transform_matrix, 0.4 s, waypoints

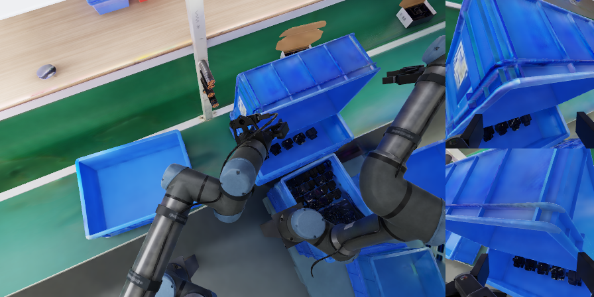R 342 -682 519, 50 62 -61, 32 -78 -53, 88. L 339 -238 523, 51 -61 -61, -31 -79 53, 88. Camera 91 20 1270, 29 -12 -95, -39 -92 0
right matrix: 0.805 0.324 0.497 0.342 -0.065 -0.785 0.616 -0.682 0.590 -0.528 -0.611 0.519; gripper: 0.088
left matrix: 0.805 -0.307 0.507 0.339 0.080 -0.792 -0.606 -0.238 0.588 0.528 -0.613 0.523; gripper: 0.088

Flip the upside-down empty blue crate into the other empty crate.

right matrix: 0.792 0.282 0.542 0.334 -0.055 -0.850 0.524 -0.683 0.608 -0.445 -0.657 0.494; gripper: 0.080
left matrix: 0.787 -0.268 0.556 0.332 0.068 -0.858 -0.510 -0.236 0.613 0.439 -0.657 0.497; gripper: 0.080
